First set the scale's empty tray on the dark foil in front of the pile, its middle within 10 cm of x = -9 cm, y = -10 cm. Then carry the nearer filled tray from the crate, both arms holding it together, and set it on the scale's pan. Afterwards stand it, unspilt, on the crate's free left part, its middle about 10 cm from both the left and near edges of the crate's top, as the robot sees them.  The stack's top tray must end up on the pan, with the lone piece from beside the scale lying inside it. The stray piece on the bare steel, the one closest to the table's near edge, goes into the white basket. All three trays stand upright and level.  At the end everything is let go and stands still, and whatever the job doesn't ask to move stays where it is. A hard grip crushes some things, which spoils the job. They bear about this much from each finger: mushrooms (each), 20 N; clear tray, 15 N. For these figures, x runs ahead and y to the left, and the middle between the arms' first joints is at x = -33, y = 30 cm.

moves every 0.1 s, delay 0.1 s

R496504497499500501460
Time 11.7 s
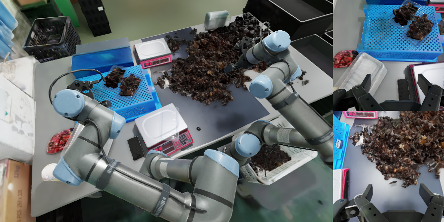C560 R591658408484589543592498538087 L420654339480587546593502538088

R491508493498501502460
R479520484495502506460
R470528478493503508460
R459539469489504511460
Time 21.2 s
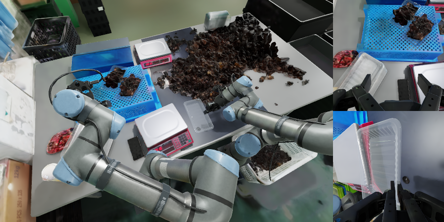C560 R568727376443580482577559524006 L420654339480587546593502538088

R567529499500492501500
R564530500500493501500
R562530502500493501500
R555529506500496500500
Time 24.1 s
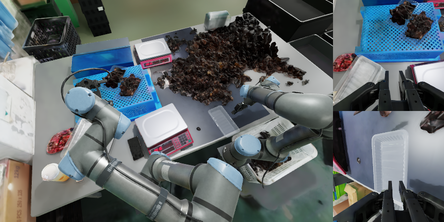C560 R617739384445580475572560534015 L423657343477587545594508533019

R445440493 L517518522495507508500
R443442497500498500500 L518519524495508508500
R437449506502496500500 L518520525495508509500
R433456513503494500500 L518520525496508509500
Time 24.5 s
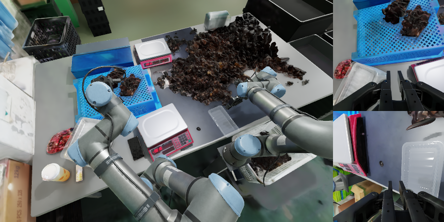C560 R598718383446580474572560536015 L429663351473587542595519523016

R429469524504492500500 L518520524496508509500
R428476530504490500500 L518520525495509508500
R428485536505489500500 L518520525495508508500
R428487537505489500500 L518520525495508509500
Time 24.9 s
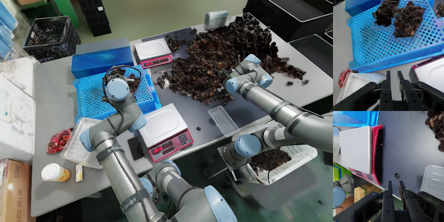C560 R573706391449581473567558546015 L436670360467585540594531512016

R429489538505488500500 L518520524495508509500
R429488538505488500500 L518519525495509509500
R429488538505488500500 L519520525495509509500
R428488538505488500500 L519520525495508509500
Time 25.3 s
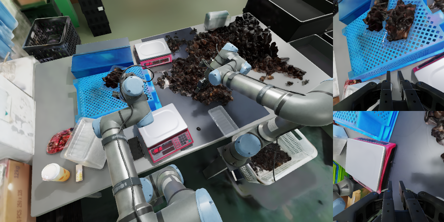C560 R547702405453583471559554559015 L442676370462584539591542500016

R428489538505488500500 L519520524495508509500
R428489538505488500500 L518519525495508509500
R429489538505489500500 L517518525496508509500
R429489538505489500500 L516520526496508509500
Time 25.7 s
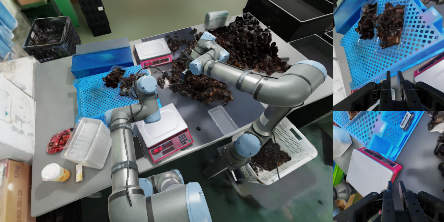C560 R520697419457585470549550571015 L449684379456581538585551488016

R429490538505488500500 L512521524496507507500
R428490538505488500500 L508522522496506506500
R429491538505488500500 L502520519497504505500
R429493537505489500500 L499520517498504504500
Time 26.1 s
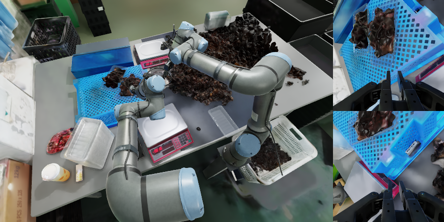C560 R494692433461587470538545581015 L453691387452579538579558478016

R436501533504492500500 L495520515499502503500
R443508528503494500500 L493521514
R451517524501497499500 L491521511
R453521523 L490519509499501500500
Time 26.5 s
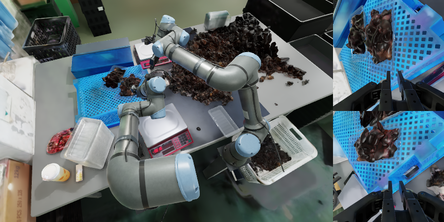C560 R471692445464588470530541586015 L451698393451578538576560476016

R456526521 L491516507
R458527519 L492513506
R468522514 L495509503
R478516510 L497507502
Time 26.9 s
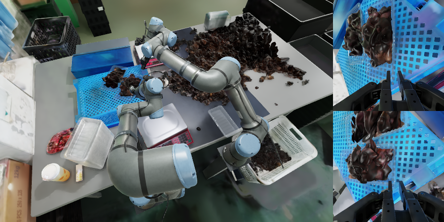C560 R456700453465589470529541587015 L448703395451578538576560475016

R490508504 L498504501
R495505501 L499503500
R499502499
R500502500
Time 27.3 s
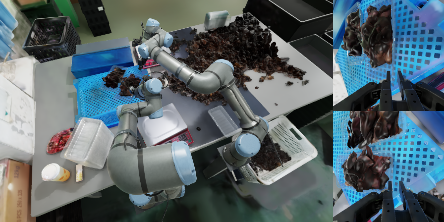C560 R452703454465589470529541586015 L448705396451578538576560474016

R500502500
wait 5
R498504497 L497504501
R496508494 L494508502
R492517487 L489517503
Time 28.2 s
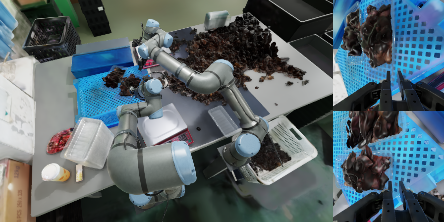C560 R451705454465589470529541586015 L447705396451578538576560475016

R489519483501501501500 L486523503
R489520485 L486523504
R491516489 L488519505
R494511494 L492513506
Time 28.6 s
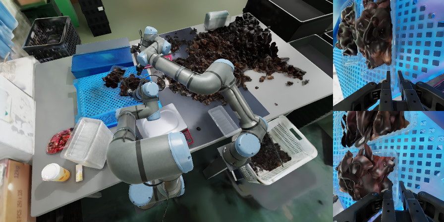C560 R448712449464589471530541586015 L443712397451578538576560475016

R495512494 L493512505
R497504498 L497506503
R499501499 L498503502
R500500500500500500488 L499501501500500500491
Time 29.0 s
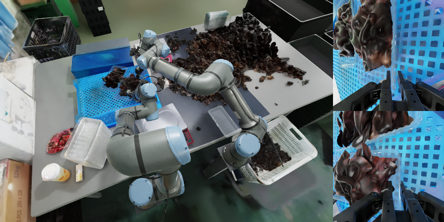C560 R446716447464589471530541586015 L440716398451578538576560474016

R499503499500500500488 L498503502500500500491
R499502499500500500488 L499502502500500500492
R499502499 L500503501
R500497499 L500497500
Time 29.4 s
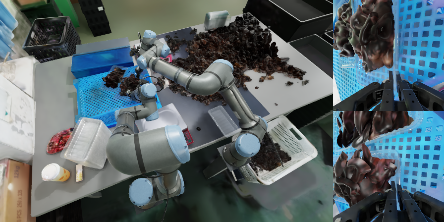C560 R446716447464589471530541586004 L440716399451578538576560475007

R500493499 L500493500
R500484499 L500484500
R499476500 L500476501
R499477500 L500477501
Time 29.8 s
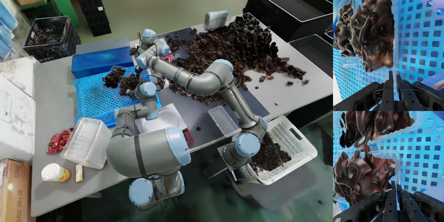C560 R446713447465589470530541586004 L440713398451579538576560474007

R499481499 L500482501
R500491499 L500491501
R500493499 L500494501
R500496499 L500498501
